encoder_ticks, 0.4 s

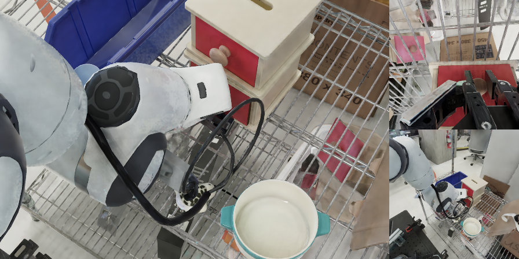R joints 15 52 -6 -112 9 198 4, 710 77 49, 58 -1 -82, 2 100 0, 23. Camera 275 -207 910, 39 28 -88, 59 -81 0
2218,2636,1977,769,2151,4304,2091,23

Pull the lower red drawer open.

2234,2576,1984,625,2162,4381,2094,0
